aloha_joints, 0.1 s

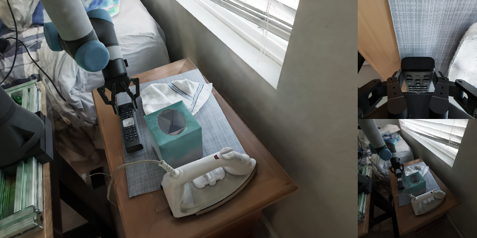R joints -163 -55 143 -161 -122 -62, 278 86 38, -8 -58 -81, 99 -12 -2, 47. Camera 289 -492 554, 18 65 -74, 91 -39 -12
[-2.852, -0.960, 2.499, -2.815, -2.134, -1.078, 0.55]

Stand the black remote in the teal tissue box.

[-2.854, -1.027, 2.505, -2.758, -2.135, -1.079, 0.08]
